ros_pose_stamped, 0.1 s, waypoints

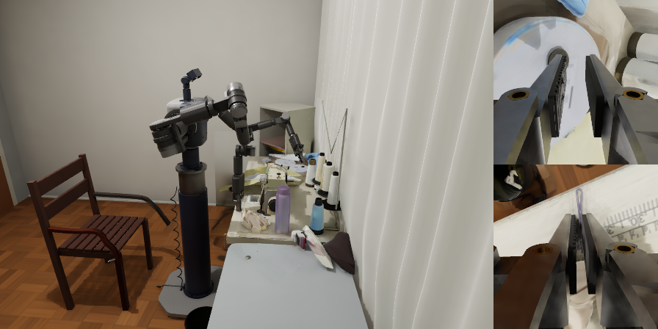R 314 -207 17, 0 1 -100, 35 94 1, 5. L 686 438 86, 36 -61 -71, 36 -61 71, 15. Camera 531 -1772 849, -10 93 -34, 99 11 0
right_pose: {position: {x: 0.3138, y: -0.2070, z: 0.0170}, orientation: {x: -0.175, y: -0.984, z: -0.005, w: 0.001}}
right_gripper: {position: 0.0048}
left_pose: {position: {x: 0.6862, y: 0.4378, z: 0.0859}, orientation: {x: 0.892, y: 0.242, z: 0.101, w: 0.368}}
left_gripper: {position: 0.0147}

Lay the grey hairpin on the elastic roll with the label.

right_pose: {position: {x: 0.3096, y: -0.1983, z: 0.0171}, orientation: {x: -0.126, y: -0.992, z: -0.005, w: 0.001}}
right_gripper: {position: 0.0026}
left_pose: {position: {x: 0.6861, y: 0.4378, z: 0.0854}, orientation: {x: 0.892, y: 0.241, z: 0.098, w: 0.370}}
left_gripper: {position: 0.0163}
